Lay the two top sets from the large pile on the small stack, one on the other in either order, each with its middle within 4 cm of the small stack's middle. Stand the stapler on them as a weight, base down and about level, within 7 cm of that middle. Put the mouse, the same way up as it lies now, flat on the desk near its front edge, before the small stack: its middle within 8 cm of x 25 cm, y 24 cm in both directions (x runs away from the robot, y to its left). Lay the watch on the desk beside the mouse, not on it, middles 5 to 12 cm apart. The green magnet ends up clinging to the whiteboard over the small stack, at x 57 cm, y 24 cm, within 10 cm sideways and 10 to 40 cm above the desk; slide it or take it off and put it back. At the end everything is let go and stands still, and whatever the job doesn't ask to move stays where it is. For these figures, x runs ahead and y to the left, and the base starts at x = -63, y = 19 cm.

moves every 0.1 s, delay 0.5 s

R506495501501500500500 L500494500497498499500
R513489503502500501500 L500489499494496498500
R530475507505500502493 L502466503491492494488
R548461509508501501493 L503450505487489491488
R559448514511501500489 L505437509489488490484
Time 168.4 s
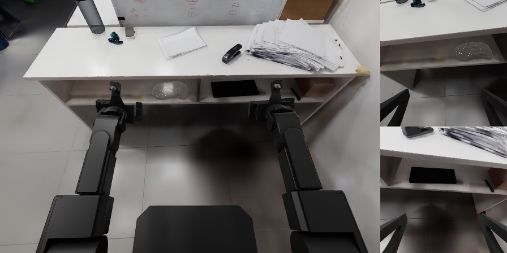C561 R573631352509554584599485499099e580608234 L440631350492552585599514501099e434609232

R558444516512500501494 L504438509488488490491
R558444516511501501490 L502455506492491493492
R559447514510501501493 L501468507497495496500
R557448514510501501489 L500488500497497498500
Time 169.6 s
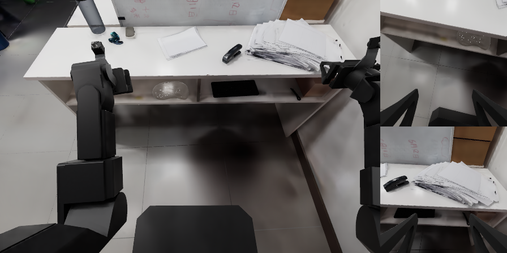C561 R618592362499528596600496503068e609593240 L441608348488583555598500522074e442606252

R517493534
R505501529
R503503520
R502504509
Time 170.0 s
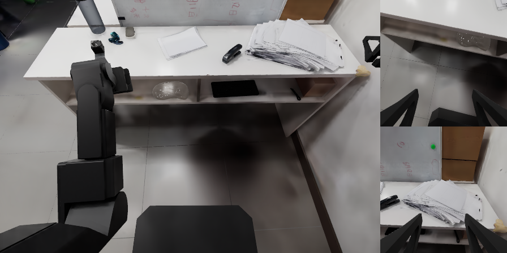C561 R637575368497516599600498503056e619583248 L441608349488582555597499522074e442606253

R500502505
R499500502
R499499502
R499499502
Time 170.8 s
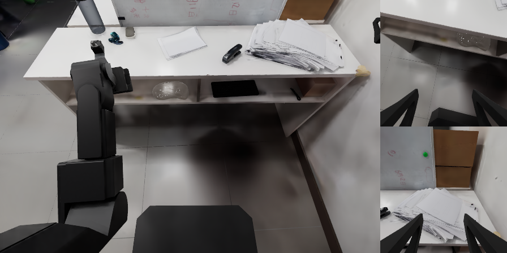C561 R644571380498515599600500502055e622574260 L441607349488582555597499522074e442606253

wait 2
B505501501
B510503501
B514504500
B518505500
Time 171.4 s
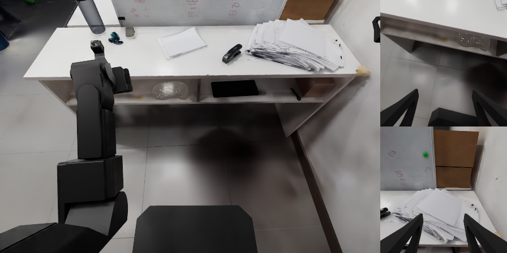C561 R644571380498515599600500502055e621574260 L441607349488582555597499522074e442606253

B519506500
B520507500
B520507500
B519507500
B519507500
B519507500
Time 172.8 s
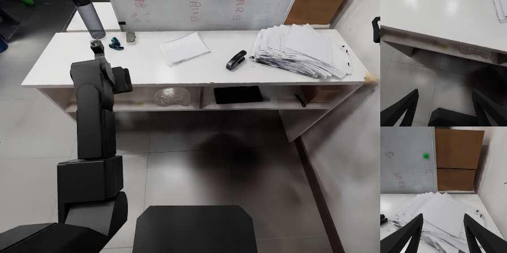C560 R642568381498515599600500502055e620572261 L439605349488582555597499523074e441603253

B519507500
B520507500
B520507500
B520507500
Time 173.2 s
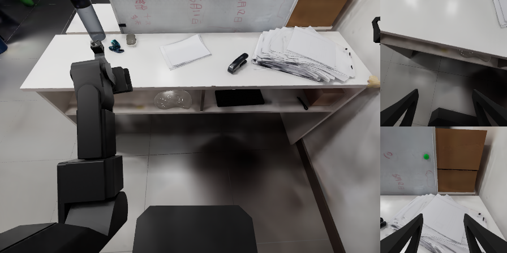C559 R642567381497515599600500503055e621571261 L440604348487582555597499523074e442603252

B520506500
B519506500
B519506500
B519507500
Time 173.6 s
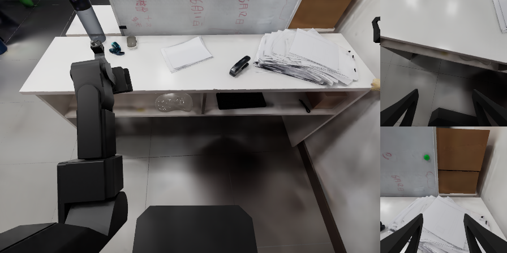C560 R642571379497515599600500503055e621575259 L440608346487582555597499523074e442606250

B519507500
B520507500
B520507500
B520507500
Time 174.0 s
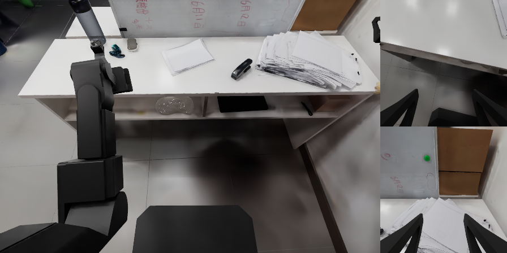C560 R647568379498515599600500502055e625572259 L444605347488582555597499523074e446603251

B520507500
B519507500
B519507500
B519506500
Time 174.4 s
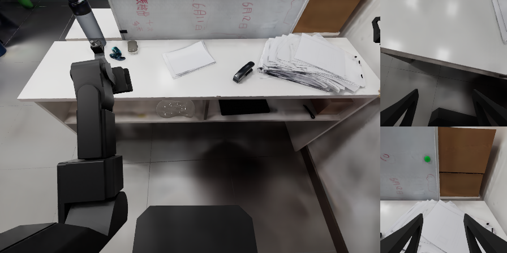C560 R643569382498515599600500502055e621573262 L440606350488582555597499522074e442604254

B519506500
B520506500
B520507500
B520507500
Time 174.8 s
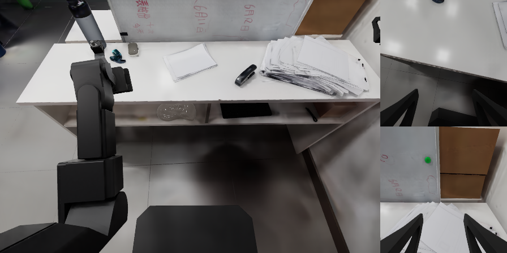C559 R640569382498515599600500502055e617572262 L437606351488582555597499522074e438604255

B520507500
B519507500
B519507500
B519507500
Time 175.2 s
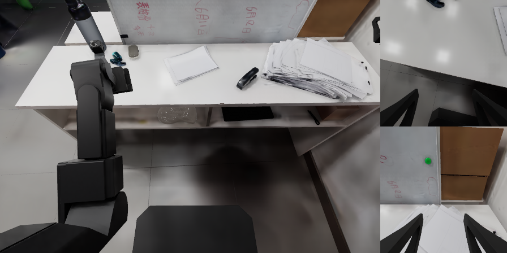C560 R642568382498515599600500502055e620571262 L439604350488582555597499523074e441603254

B519507500
B520507500
B520506500
B520506500
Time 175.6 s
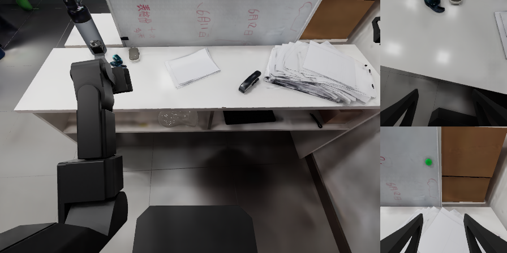C560 R642567381498515599600500502055e619571261 L439604350488582556597499522074e440603254

B520506500
B519507500
B519507500
B519507500
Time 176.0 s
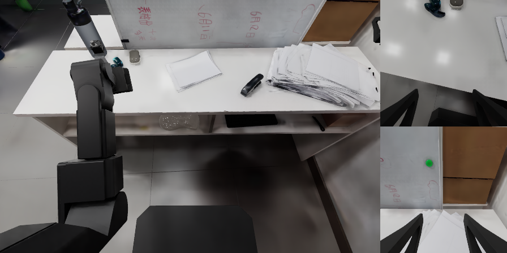C560 R644570383497515599600500503055e623574263 L442607350487582555597499523074e444606254

B519507500
B519507500
B520507500
B520507500
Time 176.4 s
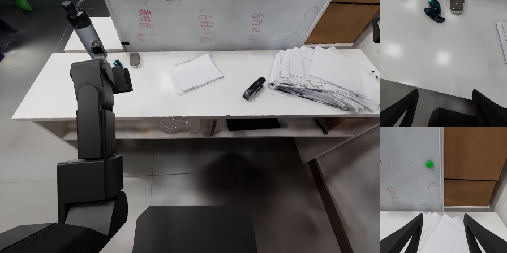C560 R645571376499515599600500501055e621575256 L442608346488582556598499522074e442606250

B520506500
B520506500
B519506500
B519507500
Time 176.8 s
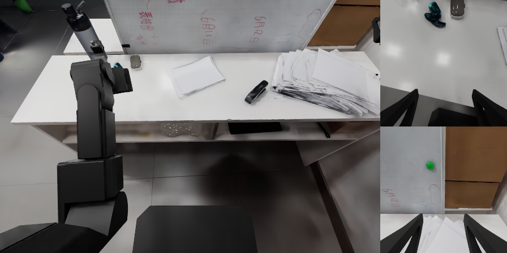C560 R642569381498515599600500502055e619573261 L439606350488582556597499522074e440605254

B519507500
B519507500
B520507500
B520507500
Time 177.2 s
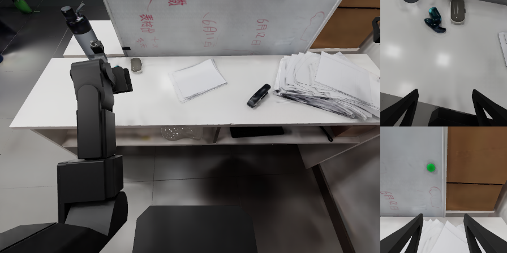C560 R643569381498515599600500502055e621573261 L441606349488582555597499523074e442604253

B520507500
B520507500
B519507500
B519507500
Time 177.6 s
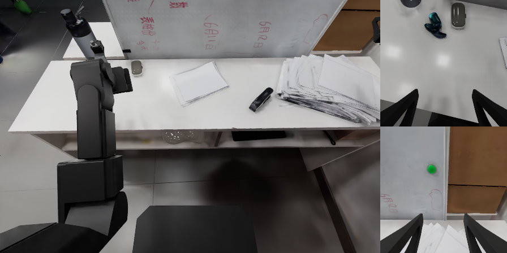C560 R643569380498515599600500502055e621572259 L441605348488582555597499523074e442604252

B519506500
B519506500
B520506500
B520507500
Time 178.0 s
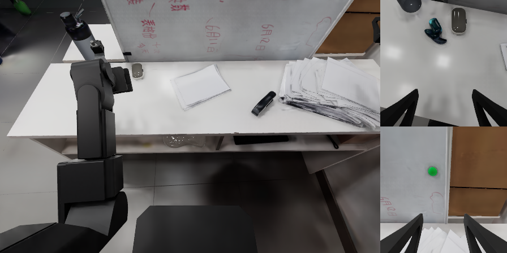C560 R645563383498515599600500502055e624567263 L443600350487582555597499523074e445599254

B520507500
B520507500
B519507500
B519507500
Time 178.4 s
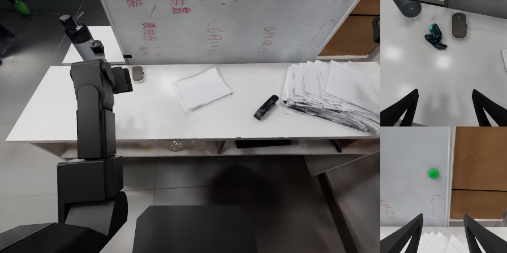C560 R640571378498515599600500502055e618574258 L437607345487582555597499523074e439606249

B519507500
B519507500
B520506500
B520506500
